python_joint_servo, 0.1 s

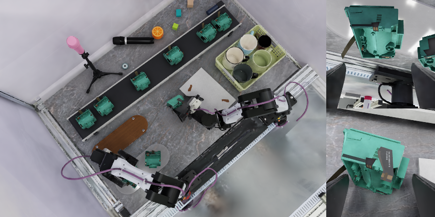R joints 64 127 49 66 51 8, 315 57 41, 96 22 -15, 22 -97 0, 83. L joints 29 99 69 -67 -7 8, 197 444 85, -16 5 -99, 33 -94 -10, 82. Camera 138 300 1402, 15 -12 -98, -62 -78 0
right.servo_j([1.123, 2.217, 0.857, 1.146, 0.886, 0.146])
right.gripper.move(0.083)
left.servo_j([0.505, 1.727, 1.206, -1.174, -0.129, 0.147])
left.gripper.move(0.082)

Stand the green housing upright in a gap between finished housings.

right.servo_j([1.121, 2.218, 0.872, 1.147, 0.876, 0.132])
left.gripper.move(0.083)
